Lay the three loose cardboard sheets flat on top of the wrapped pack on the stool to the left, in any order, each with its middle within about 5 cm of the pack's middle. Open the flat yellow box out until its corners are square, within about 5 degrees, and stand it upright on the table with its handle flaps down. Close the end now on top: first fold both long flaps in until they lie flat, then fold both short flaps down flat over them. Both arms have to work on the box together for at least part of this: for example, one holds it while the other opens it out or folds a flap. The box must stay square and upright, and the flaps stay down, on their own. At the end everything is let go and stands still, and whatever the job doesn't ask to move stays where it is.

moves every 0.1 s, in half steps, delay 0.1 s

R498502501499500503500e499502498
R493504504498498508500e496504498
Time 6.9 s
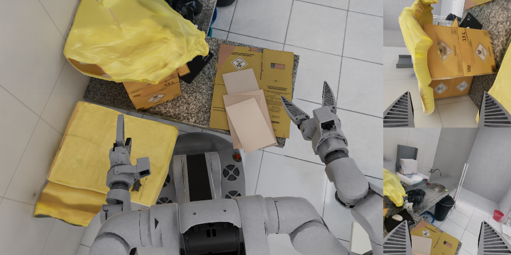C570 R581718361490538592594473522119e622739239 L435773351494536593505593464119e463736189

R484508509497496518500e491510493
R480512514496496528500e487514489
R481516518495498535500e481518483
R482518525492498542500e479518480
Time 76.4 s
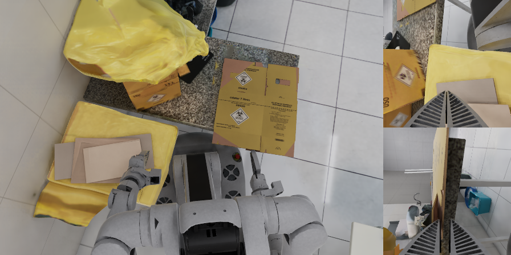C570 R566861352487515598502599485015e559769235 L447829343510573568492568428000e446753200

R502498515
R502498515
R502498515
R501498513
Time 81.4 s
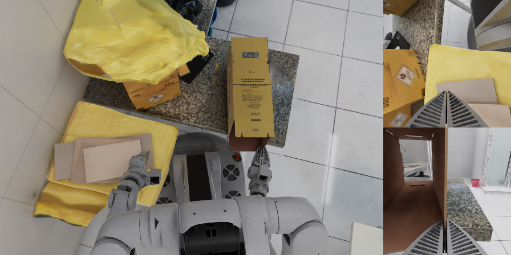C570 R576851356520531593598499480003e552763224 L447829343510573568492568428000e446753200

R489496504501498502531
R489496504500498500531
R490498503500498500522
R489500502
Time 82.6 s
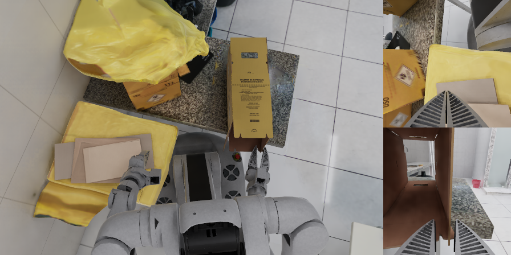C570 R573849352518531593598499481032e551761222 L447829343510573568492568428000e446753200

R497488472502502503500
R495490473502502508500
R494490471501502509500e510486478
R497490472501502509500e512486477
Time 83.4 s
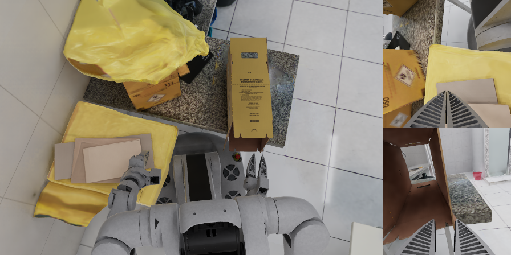C570 R570848343514533593595523478032e553756215 L447829343510573568492568428000e446753200

R490502499502504536500
R490506499502504536500
R491506501501504537500
R489506502501504537500
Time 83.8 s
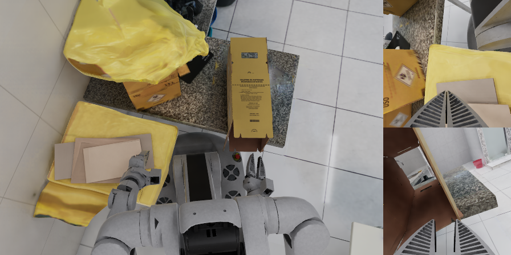C570 R567849343508534594585547476032e554755213 L447829343510573568492568428000e446753200

R487506501503504537500
R488506500503504537500
R488506500501504537500
R488504503501504537500
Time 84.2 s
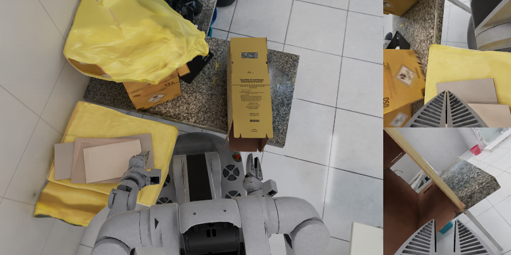C570 R564851343501534594568568474032e556755213 L447829343510573568492568428000e446753200

R491506501502504538500
R494506501502504536500
R498504501501502521500
R499502503501502518500
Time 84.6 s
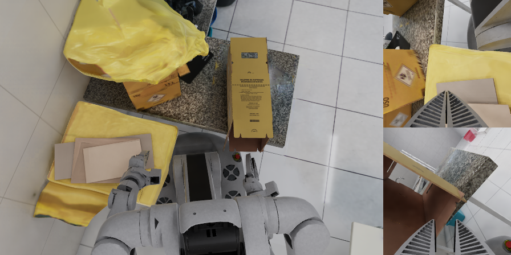C570 R561852343496533594551582474032e557755213 L447829343510573568492568428000e446753200

R500502504503504524500
R498504504503504524500
R499506503501502521500
R501504502501502521500
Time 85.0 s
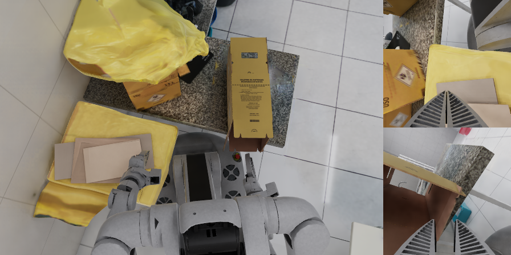C570 R560853343492531595536590474032e558755213 L447829343510573568492568428000e446753200

R501504502501502521500
R501504502500502516500
R501504502500504516500
R501504502501504518500
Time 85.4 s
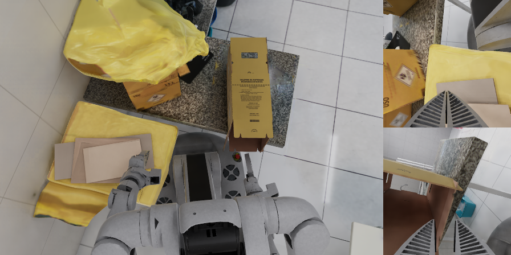C570 R558853343490529595524594474032e559756214 L447829343510573568492568428000e446753200

R501504502501504521500
R501504502501502518500
R499504503501502518500
R502506503502504520500
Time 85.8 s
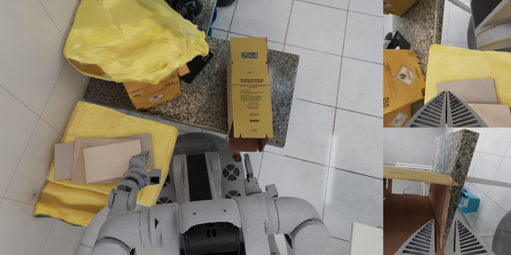C570 R557854343487527596511596474032e559757215 L447829343510573568492568428000e446753200

R502504503501504521500
R502504503501502518500
R504502502501500509500
R506502503
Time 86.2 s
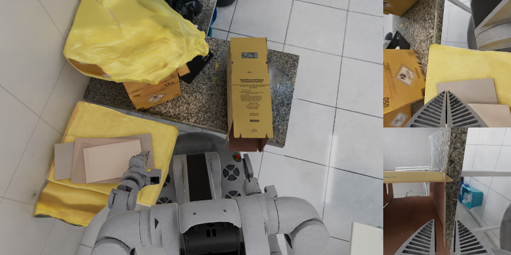C570 R555855343485524596499597475032e560759217 L447829343510573568492568428000e446753200

R508500502
R508500502
R508500502
R510500501
R508500502
hold
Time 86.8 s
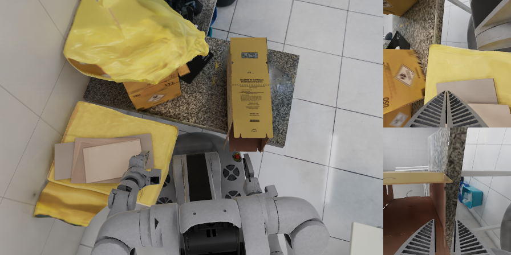C570 R556855344486525596499597475032e560759217 L447829343510573568492568428000e446753200

hold
hold
R500504512500500500494
R500506523500500500494
R502506527
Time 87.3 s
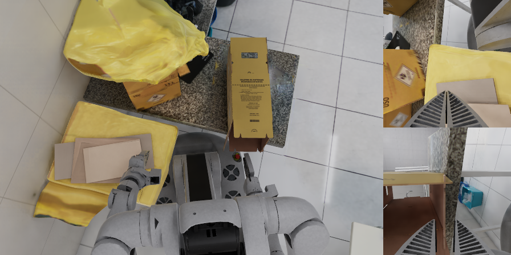C570 R556855346486525596499597475026e560760218 L447829343510573568492568428000e446753200

R502506527
R500508528
R502508527
R502506527
